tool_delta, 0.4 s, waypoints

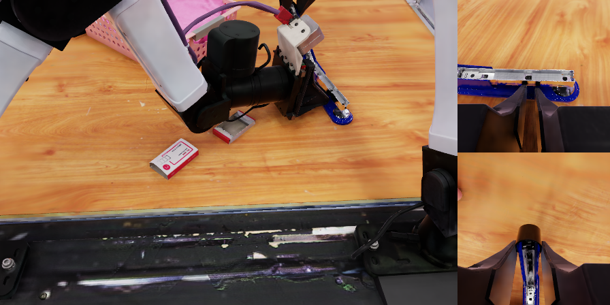R 124 357 713, -13 88 46, 95 -2 30, 28. L 163 412 517, 94 11 34, 34 -1 -94, 8. Camera 437, 0 74 68, 100 0 0

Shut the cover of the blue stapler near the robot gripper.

R477499422500500504493 L490497497501497499499
